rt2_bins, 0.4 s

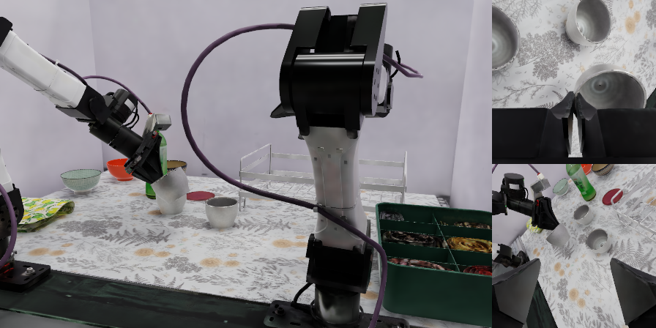R 290 -182 264, 53 84 -12, 67 -50 -55, 86. L 299 115 111, 38 -69 -61, -50 -71 50, 3. Camera -545 -325 374, 94 27 -23, 27 -96 0

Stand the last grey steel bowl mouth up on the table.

0 124 117 128 96 87 134 0 122 136 124 180 123 118 255
